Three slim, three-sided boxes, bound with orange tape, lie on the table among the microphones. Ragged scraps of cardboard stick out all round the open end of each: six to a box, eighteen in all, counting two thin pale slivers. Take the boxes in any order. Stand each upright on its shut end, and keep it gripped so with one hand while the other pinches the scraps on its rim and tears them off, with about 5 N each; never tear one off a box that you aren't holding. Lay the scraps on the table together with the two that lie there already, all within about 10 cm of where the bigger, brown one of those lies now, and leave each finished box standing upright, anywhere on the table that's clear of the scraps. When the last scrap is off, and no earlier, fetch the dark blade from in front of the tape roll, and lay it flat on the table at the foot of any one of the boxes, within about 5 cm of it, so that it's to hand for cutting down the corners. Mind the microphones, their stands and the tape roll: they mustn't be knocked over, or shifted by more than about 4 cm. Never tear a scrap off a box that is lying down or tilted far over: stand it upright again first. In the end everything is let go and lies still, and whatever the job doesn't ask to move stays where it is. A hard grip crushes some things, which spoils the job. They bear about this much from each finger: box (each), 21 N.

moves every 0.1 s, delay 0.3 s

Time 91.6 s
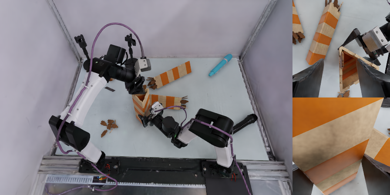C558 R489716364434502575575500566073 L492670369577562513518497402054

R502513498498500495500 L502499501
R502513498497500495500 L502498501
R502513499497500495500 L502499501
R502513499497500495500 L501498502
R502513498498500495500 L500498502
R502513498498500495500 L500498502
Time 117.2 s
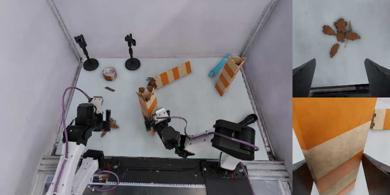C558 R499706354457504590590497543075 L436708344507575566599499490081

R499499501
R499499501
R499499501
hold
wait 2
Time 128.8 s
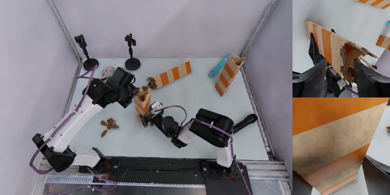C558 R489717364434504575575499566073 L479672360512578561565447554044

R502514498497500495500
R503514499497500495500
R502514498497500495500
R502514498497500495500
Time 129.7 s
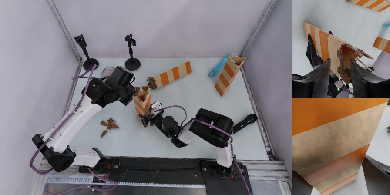C558 R489717364435504575576499566073 L479670361512577563564446554017

R502515498497499495500
R502515498497500495500 L502498501505511505499
R503514499497500495500 L505496502511522510499
R503514499497500495500 L505494501517535515499
R503515498497500495500 L505493500521543518499
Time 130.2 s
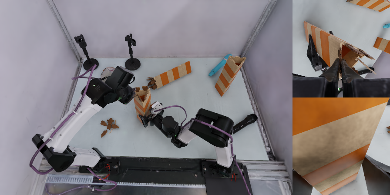C558 R489717364435504576576499566073 L479670361512577563564446554002

R503514499497500495500 L503489497520544518499
R503514499497500495500 L500486495518542518499
R503515499497500495500 L496474493514531512499
R504515500496501495500 L491462491512521506499
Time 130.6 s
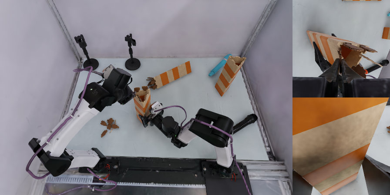C558 R489717364434504575575499566073 L478670360522570568584451524002

R504514500496501495500 L483478483508515501499
R504514500497501495500 L476502476504512499499
R504514500497501495500 L466540473500509499499
R503514500497500495500 L464560477498508498499
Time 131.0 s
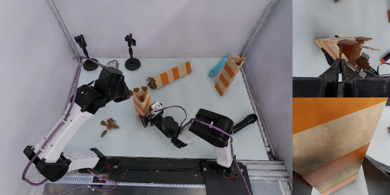C558 R489717364434504575575499566073 L475662359531563571590456499002

R503514499497500495500 L468570486499507497499
R503514499497500495500 L474571494500507496499
R504514500497501495500 L478571497503508496499
R504514500497501495500 L479570499504508496499
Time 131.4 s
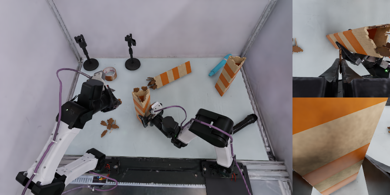C558 R489717364434504575575499566073 L458678351529565570590456503002

R504514500497501495500 L478570501506507496499
R503514499497500495500 L476569503507506496499
R503514499497500495500 L481564503508505497499
R503514499497500495500 L486560503507505498499
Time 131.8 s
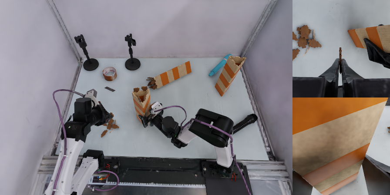C558 R489717364434504575575499566073 L447701349527567569589455510002

R503514499497500495500 L497546501506507498499
R504514500497500495500 L503536500505507498499
R504514499497500495500 L506519502505506498499
R504514500497501495500 L507508503505507498499
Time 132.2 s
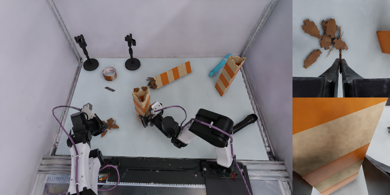C558 R489717364434504575575499566073 L438727347524568569586453517002

R504514500497501495500 L507499505504506498499
R504514500497501495500 L507498504504506498499
R504514499497500495500 L508499502502506497499
R503514499497500495500 L508500501502506497499
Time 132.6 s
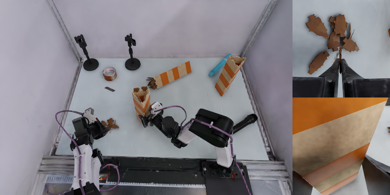C558 R489717364434504575575499566073 L437732347524567570587453515002

R503514499497500495500 L507500500502505497499
R504514500497501495500 L505501499501503498499
R504514500497501495500 L503501499
R504514500497500495500
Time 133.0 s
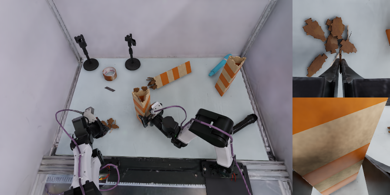C558 R489717364434504575575499566073 L438732347527566571587452512002

R503514499497500495500
R503514499497500495500
R504514500497501495500
R504514500497501495500 L500500500500500501525
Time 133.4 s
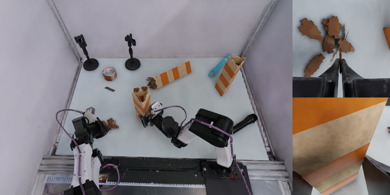C558 R489717364434504575575499566073 L439732347529565570586450510002

R504514500497501495500 L500500500500500501525
R503514499497500495500 L500500500500500500521
R503514499497500495500
R503514499497500495500
R503514499497500495500
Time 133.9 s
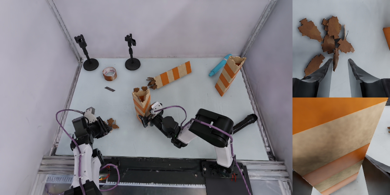C558 R489717364434504575575499566073 L439732347529564571586450510026

R503514500497500495500
R504514500497501495500 L501488496495497499518
R504514500497501495500 L502476492490494497518
R504514500497501495500 L508450493488490496513
R503514499497500495500 L513430496487487496500
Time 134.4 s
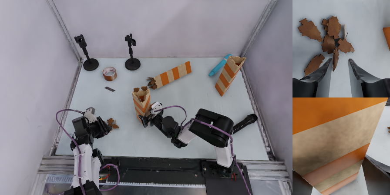C558 R489717364434504575575499566073 L439732347529564571586450510028

R503514499497500495500 L522422496487485496500
R503514499497500495500 L526425494485482495500
R503514499497500495500 L528432491482479494500
R504514500497500495500 L527436491481477495500
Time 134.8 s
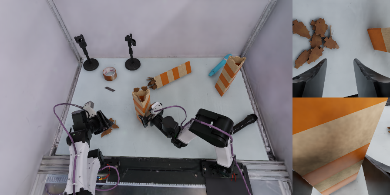C558 R489717364434504575575499566073 L444712348529567569585449514044

R504514500497501495500 L525435492483474496500
R504514500497501495500 L524434494484472498500
R504514500497501495500 L523434495488471498500
R503514499497500495500 L523436497492471499500
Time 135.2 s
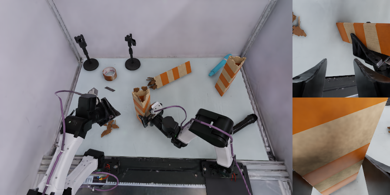C558 R489717364434504575575499566073 L459688347530573562580446526044

R503514499497500495500 L526441499498472498500
R503514499497500495500 L528443502502474496500
R503514500497500495500 L525468511505476495500
R504514500497500495500 L521490521507477493500
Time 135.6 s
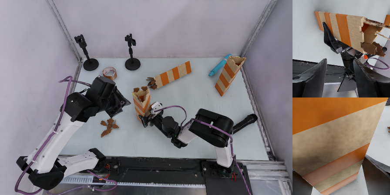C558 R489717364434504575575499566073 L472668346525577559573445540044

R504514500497501495500 L508518521505485497500
R504514500497501495500 L504526521504493499500
R504514500497501495500 L500525519504497499500
R504514500497500495500 L497517518504498498500
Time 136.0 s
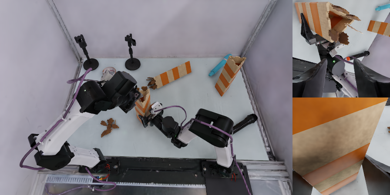C558 R489717364434504575575499566073 L485660348519575563563441551044

R503514499497500495500 L493509515504497499500
R503514499498500494500 L492508514503495501500
R503514499498500494500 L493506513503495502500
R503514499498500494500 L493505512502495502500
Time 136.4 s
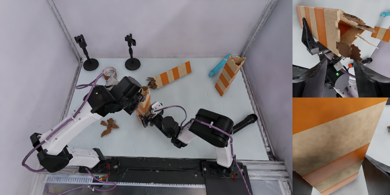C558 R489717364435504575576500566073 L486669351519576563563442552044

R503514499498499494500 L493503511502495502500
R503514499498499494500 L493503511502495503500
R503514499498499494500 L493503511502495503500
R503514499498499494500 L493503511502495503500
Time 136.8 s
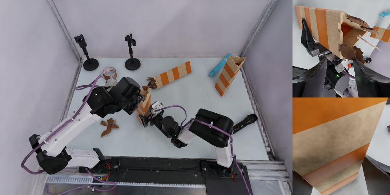C558 R489717364435504576576501565073 L486670351520575563562441551044

R503514498498499493500 L493503510502495503500
R503514498498499493500 L494503508502496503500
R503515498499499493500 L495503507502497504500
R503515497499499493500 L495503505502497503500
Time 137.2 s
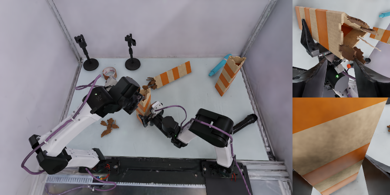C558 R489717365435504576576502565073 L485670352519575563561440552044

R502514497499499492500 L495503503501498503500
R503514496499499492500 L496502502
R503515496499498492500 L497503500
R503515496499498492500 L498504499
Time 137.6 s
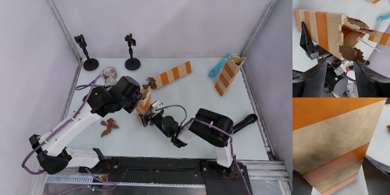C558 R489717365436504576577503564073 L485670354518574565561440552044

R503515496499498492500 L498503499
R502515495499498492500 L499503498
R503515495499498492500 L499503498
R503515495499498492500 L499503498
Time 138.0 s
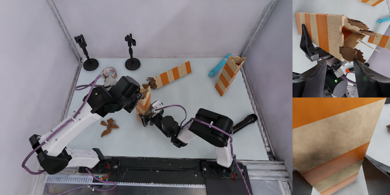C558 R489717365436504577577503564073 L484670355516573567560439552044

R503515496499498492500 L500503497
R503515495499498492500 L500503497
R502515495499498492500 L500503497
R502515495499498492500 L500503497
R503515495499498492500 L500503497
R503515495499498492500 L500502505500502500484
R502515495499498492500 L501502513501503499484
R502515495499498492500 L500502510500503499488
R502515495499498492500 L503499502499503498500
